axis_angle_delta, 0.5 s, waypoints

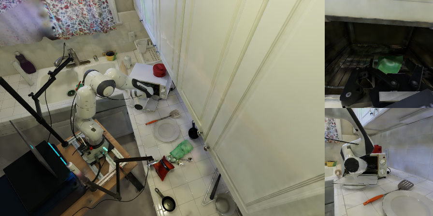R 669 102 86, 83 50 -24, 53 -85 5, 88. Camera -72 -787 1290, 42 42 -81, 70 -71 0

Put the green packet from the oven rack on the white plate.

position: 0.5 0.0 -0.6; rotation: -0.95 -0.30 -0.08 1.0; gripper: 8.4
